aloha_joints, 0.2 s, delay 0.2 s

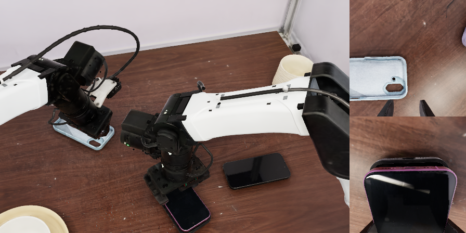R joints 55 119 88 -59 -1 36, 223 -78 33, 0 1 -100, 33 -94 0, 71. L joints -40 130 112 -53 1 4, 399 65 75, 24 -23 -94, -69 -72 0, 33. Camera -124 2 705, 63 -14 -76, -22 -98 0
[-0.696, 2.272, 1.953, -0.919, 0.020, 0.071, 0.36, 0.965, 2.080, 1.540, -1.023, -0.011, 0.627, 0.77]

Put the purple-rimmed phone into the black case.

[-0.696, 2.272, 1.953, -0.918, 0.020, 0.071, 0.36, 0.962, 2.090, 1.535, -1.012, -0.017, 0.605, 0.59]
